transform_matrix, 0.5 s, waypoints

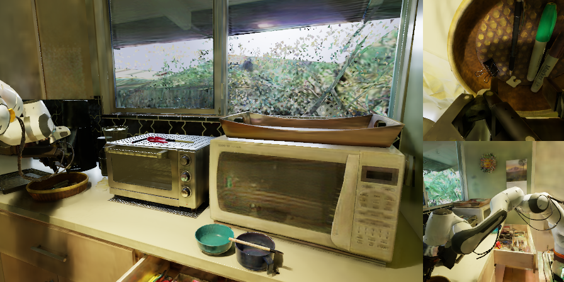R 642 529 107, 33 15 -93, -47 88 -2, 56. Camera 59 -615 442, 85 50 -18, 51 -86 -1
matrix: -0.818 -0.470 0.332 0.642 -0.445 0.882 0.153 0.529 -0.365 -0.022 -0.931 0.107; gripper: 0.056

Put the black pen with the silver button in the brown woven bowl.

matrix: -0.826 -0.476 0.302 0.608 -0.447 0.880 0.162 0.515 -0.343 -0.001 -0.939 0.155; gripper: 0.088
